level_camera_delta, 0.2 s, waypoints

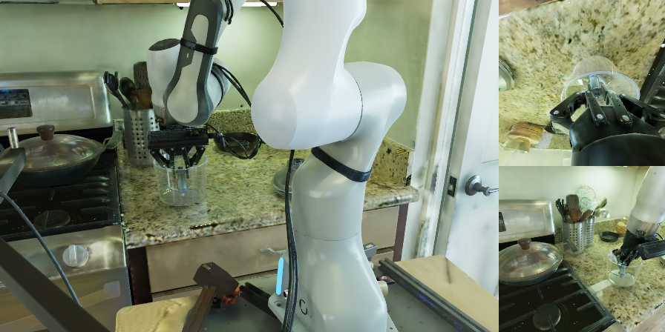R -179 407 1012, -1 96 27, -99 3 -13, 28. Camera 475, 0 36 93, 100 1 0

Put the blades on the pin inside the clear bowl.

R496502499501501504473
